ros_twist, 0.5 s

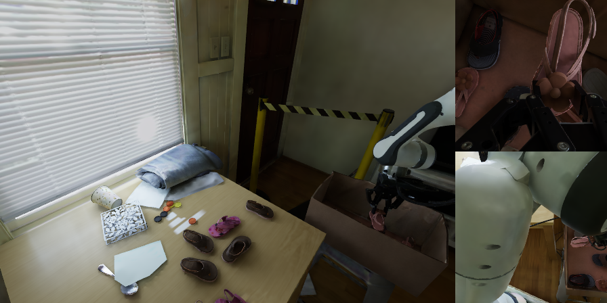R 408 -193 79, -23 25 -94, 75 66 -1, 38. Camera 176 702 754, 73 -45 -52, -51 -86 3

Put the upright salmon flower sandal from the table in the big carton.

twist: {linear: {x: -0.002, y: 0.000, z: -0.086}, angular: {x: 0.01, y: 0.00, z: -0.07}}
gripper: {position: 0.000}
